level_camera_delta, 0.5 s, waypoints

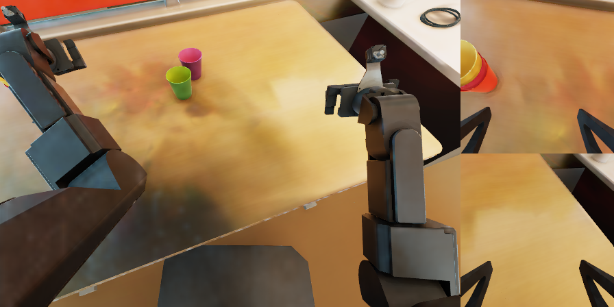R 299 374 385, 9 54 84, 99 -14 -2, 99. L -453 363 464, -32 72 62, 88 -1 47, 98. Base. Camera 508, 0 87 49, 100 0 0

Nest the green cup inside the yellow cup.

R500500500500500500500 L693514522501547501502 B500500500
